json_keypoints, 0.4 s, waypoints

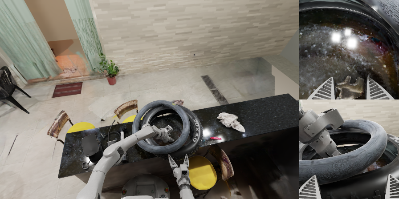R 359 -264 156, 94 -1 -35, -1 -100 0, 119. L 564 -251 49, 27 -51 -81, -88 -47 1, 53. Camera -57 -53 1269, 67 -1 -75, -2 -100 -1
{"right": {"points": [246.4, -262.6, 198.3, 359.4, -194.4, 156.1, 357.8, -333.1, 155.5]}, "left": {"points": [531.2, -189.8, 147.1, 531.2, -268.8, 49.6, 595.9, -234.1, 49.1]}}

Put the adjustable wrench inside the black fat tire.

{"left": {"points": [535.6, -197.2, 134.1, 554.4, -266.2, 36.3, 583.2, -250.8, 36.5]}}
